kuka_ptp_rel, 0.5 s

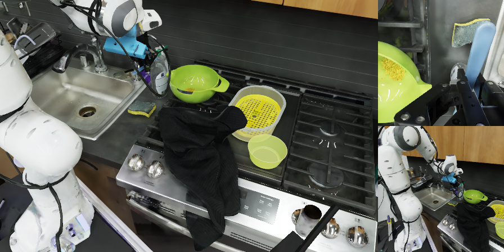R joints 7 -7 13 -142 3 149 -1, 487 184 239, 21 8 -97, -32 95 1, 15. Camera -135 -565 816, 56 49 -67, 65 -76 0

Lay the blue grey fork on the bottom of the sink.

PTP_REL {A1 1.99, A2 4.49, A3 3.72, A4 0.97, A5 -4.06, A6 1.53, A7 8.28}
GRIP(0.0)
